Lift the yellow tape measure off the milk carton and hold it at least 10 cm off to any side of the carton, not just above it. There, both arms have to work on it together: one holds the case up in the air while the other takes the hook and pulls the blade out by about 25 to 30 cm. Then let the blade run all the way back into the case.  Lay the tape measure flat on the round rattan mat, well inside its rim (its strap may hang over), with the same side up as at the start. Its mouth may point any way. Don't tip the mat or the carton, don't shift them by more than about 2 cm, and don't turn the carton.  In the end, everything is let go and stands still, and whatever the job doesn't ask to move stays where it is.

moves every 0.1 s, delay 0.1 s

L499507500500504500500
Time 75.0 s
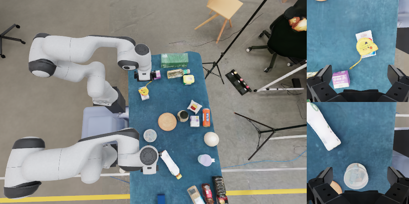C573 R492745239498600498400498495085e375657233 L485741362501600498400501496085e366658357

L499514501500507500500
L497528501500518500500
L496541502500527500500
L495553503501538501500
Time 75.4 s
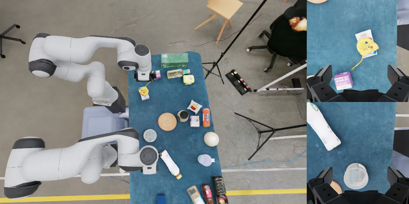C573 R492745239498600498400498495085e375657233 L485744363501600498400502506085e367658358

L494559503501546501500
L495560502502551502500
L495560502502553502500
L496559502502551501500
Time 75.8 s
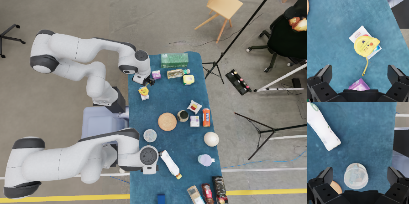C573 R492745239498600498400498495085e375657233 L484758364501600498413502549085e370657362

L496558502502549501500
L495555502502541501500
L495552501502534501500
L496545501502521501500
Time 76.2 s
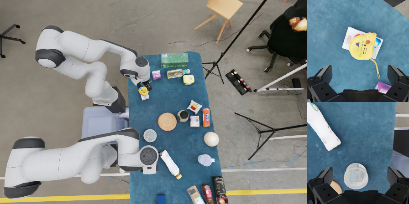C573 R492745239498600498400498495085e375657233 L483773364501600499445501583085e377654367

L496539501501512501500
L497527501501506502500
L498518501501504501500
L499511501501503501500
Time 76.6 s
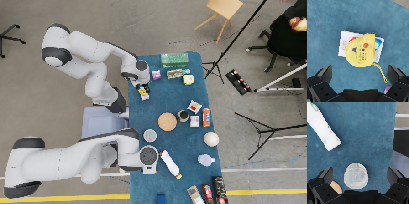C573 R492745239498600498400498495085e375657233 L482782365500600499455501589085e384652367

L500508501501503500500
L499507501501503500500
L499507501
L499507500
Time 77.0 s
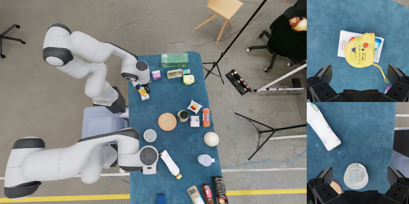C573 R492745239498600498400498495085e375657233 L482783365500600500456501590085e386652367

L499506500
L499504500
hold
hold
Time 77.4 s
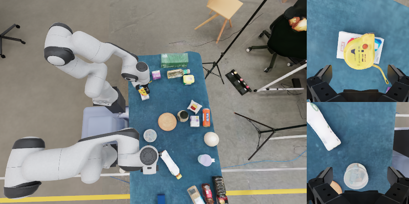C573 R492745239498600498400498495085e375657233 L482784365500600500458500591085e387652368

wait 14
L499506499
L498513498
L496526497
L493540496
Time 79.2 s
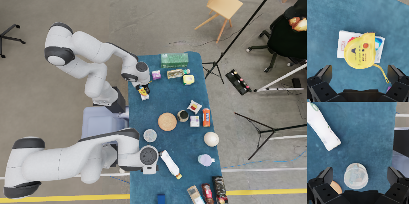C573 R492745239498600498400498495085e375657233 L482785364501600500458501591085e389651367

L492545497
L493545499501500504500
L495539499501500504500
L498534500501500503500
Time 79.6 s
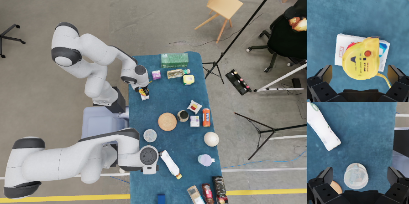C573 R492745239498600498400498495085e375657233 L481794364502600500458501591085e397650366

L499530500
L500527500
L499521500
L499515499
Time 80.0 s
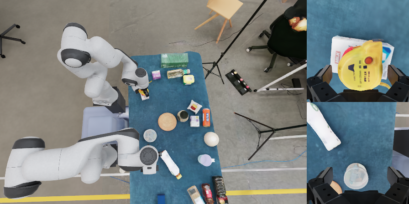C573 R492745239498600498400498495085e375657233 L480801364502600500459500591085e407650365

L500510499
L501507499
L502506499
L502506500
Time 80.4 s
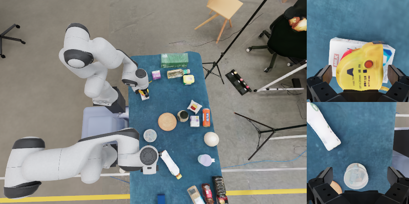C573 R492745239498600498400498495085e375657233 L480802364501600501459500591085e410650364

L502506500
L502506500
L501505500
L501503500
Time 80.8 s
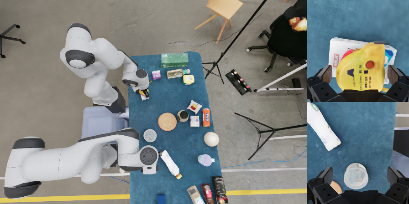C573 R492745239498600498400498495085e375657233 L480803364500600500458500591085e412650364

hold
hold
L500498500
L499498499
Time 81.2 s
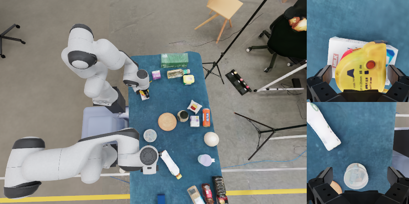C573 R492745239498600498400498495085e375657233 L481804364499600501458499591085e414650363

L499498499
L499498499
L499498499
L499498499
L499498499
L499498499
L499498499
L499498499
L499498499
L499498499
L499498499
R500500500500500500461 L499498499499500500460
R500500500500500500461 L498498500499500500460
R500500500500500500462 L497499500500500500460
R500500500500500500478 L497499500500500501460
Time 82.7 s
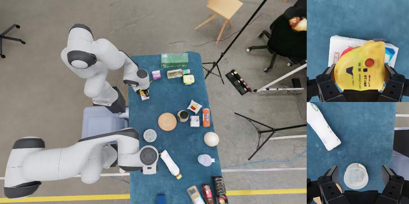C573 R492745239498600498400498495059e375657233 L481804364500600500458500591067e413650363

R504501503502502502494 L498499500500500501460
R509503506504504504500 L498499500500500501460
R517505511509510510500 L498489500
R525509517514515516500 L499480500
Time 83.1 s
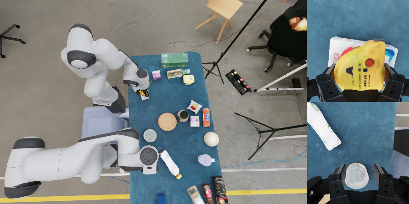C573 R492744239498600499400498496046e377657233 L480804364500600500458500591067e412650364

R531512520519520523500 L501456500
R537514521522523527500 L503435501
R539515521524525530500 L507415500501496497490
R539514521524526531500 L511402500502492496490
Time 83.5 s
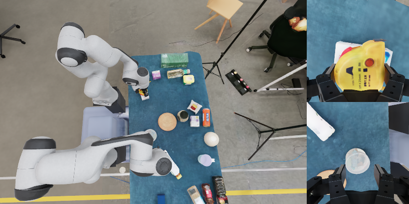C573 R498746245483597520403481512046e393652232 L479795362496600498458500591067e399651366

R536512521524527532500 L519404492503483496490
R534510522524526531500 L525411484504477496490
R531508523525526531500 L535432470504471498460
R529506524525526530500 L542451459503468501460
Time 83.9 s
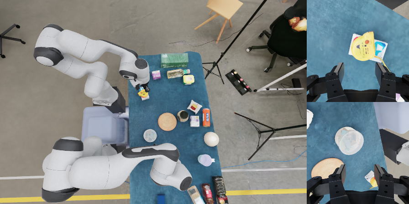C573 R507749251467580550419449527046e418650231 L483766358501600497445503584044e374656369

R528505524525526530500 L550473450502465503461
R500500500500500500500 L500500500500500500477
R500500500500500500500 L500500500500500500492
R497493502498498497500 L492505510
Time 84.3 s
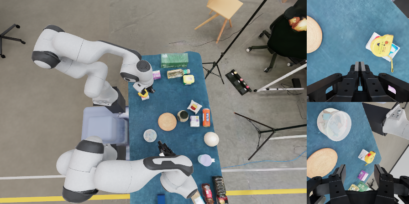C573 R512752255463563569436429530046e433653230 L490755347504600498429504570001e374655367

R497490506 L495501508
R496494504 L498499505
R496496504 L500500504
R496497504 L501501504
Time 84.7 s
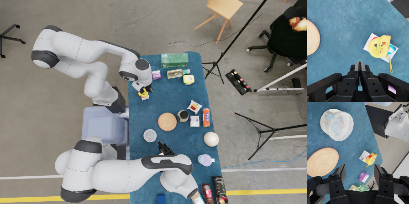C573 R512751255464564568434431530046e432653230 L488755349504600497430505571001e372656367

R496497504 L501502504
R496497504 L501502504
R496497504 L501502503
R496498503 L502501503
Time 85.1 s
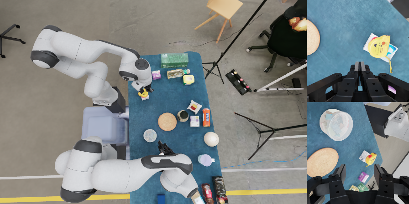C573 R512751255464564567434431530046e432653230 L488755349505600497429505571001e372656368

R497499501 L502501502
R498500500 L502501501
L502501501
L502501501
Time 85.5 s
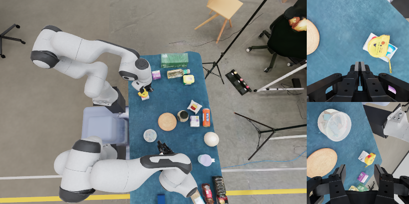C573 R511750256463564568435431530046e431653231 L488755349504600497429505571001e372656367

L502501501
L502501501
L502501501
hold
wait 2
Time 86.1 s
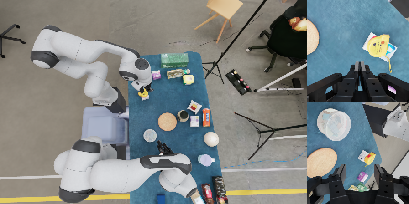C573 R511750256464564568435431530046e431653231 L488755350505600497430505571001e372656367

hold
hold
L502500499
L502499499
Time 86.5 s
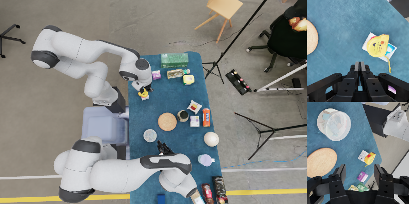C573 R511750256464564568435431530046e431653231 L488756350504600498430504571001e372656367

L502498499
L502498499
L500505502500500500540
L498512504500500500540
L494528509500502501540
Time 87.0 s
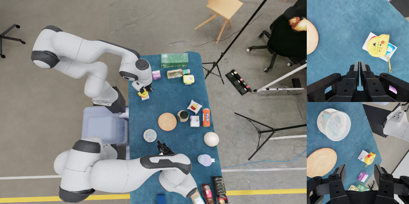C573 R511750256464564568435431530046e431653231 L488756350504600498430504571010e373656367

L489542513501504501540
L482560519501506502540
L478570522501507503540
L477574522500508504530
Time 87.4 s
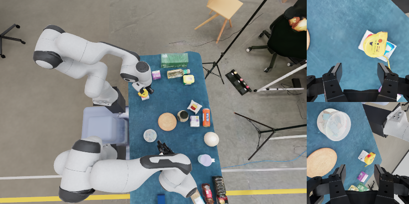C573 R511750256464564568435431530046e431653231 L487767354503600500432502574061e377654366

L478573521500508504517
L483566515500506503500
L488560510500505503500
L492548506500503502500
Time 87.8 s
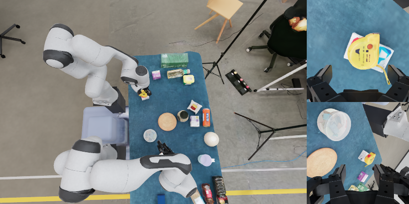C573 R511750256464564568435431530046e431653231 L482787359501600501438500578085e390651364

L495539504
L496531503
L497525502
L497521502
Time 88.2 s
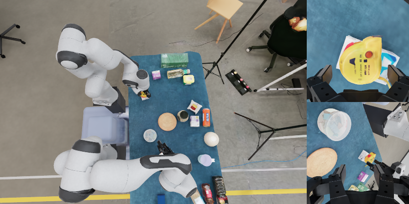C573 R511750256464564568435431530046e431653231 L481799360499600501439498580085e405650363

L498519501
L498513501
L498508500
L499503499
